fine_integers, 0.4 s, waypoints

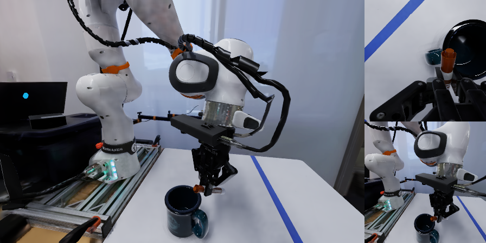R 345 -179 148, -15 -15 -98, -69 72 0, 17. Camera 339 -498 414, -17 95 -28, 98 17 0
34479,-17927,14757,11029,-27343,1205,1694

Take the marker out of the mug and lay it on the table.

46578,-19334,7317,15741,-28683,-1253,4
